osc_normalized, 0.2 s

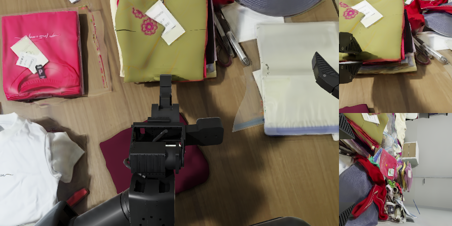R 379 -337 226, 93 27 -26, 28 -96 0, 108. L 421 -17 69, 77 -21 -61, -59 16 -80, 16. Camera 190 39 860, 20 -5 -98, -27 -96 0

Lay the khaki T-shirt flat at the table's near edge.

[0.000, 0.000, 0.000, 0.000, 0.000, 0.000, -1.00, -0.015, 0.008, 0.063, -0.007, -0.059, 0.005, 1.00]
